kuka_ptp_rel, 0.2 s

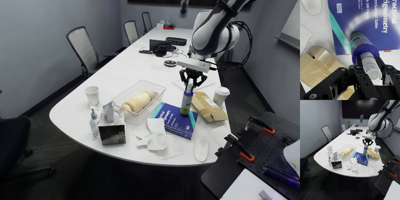R joints 15 18 -15 -139 8 157 62, 495 -10 216, 1 0 -100, 94 33 1, 27. Camera 131 572 597, 62 -53 -58, -63 -78 4

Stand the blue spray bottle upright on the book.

PTP_REL {A1 -0.29, A2 0.81, A3 0.36, A4 0.03, A5 0.46, A6 0.76, A7 -0.35}
GRIP(0.3)
